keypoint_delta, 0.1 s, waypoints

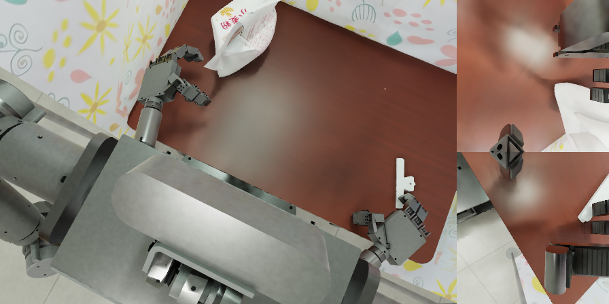R 433 906 -37, -7 98 19, -100 -6 -6, 123, tips -60 -29 152, -104 -172 146, -78 -189 143, -6 -90 63. L -90 820 330, 72 68 -13, -25 44 87, 124, tips -61 49 146, -92 188 127, -71 214 122, -11 105 33. Camera 932, 0 99 17, 100 0 0

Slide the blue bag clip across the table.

R483500505502501502493499499t499499500i500500500m501501500r500500501 L500500500499503504501498496t500501500i499502500m501499501r500500500
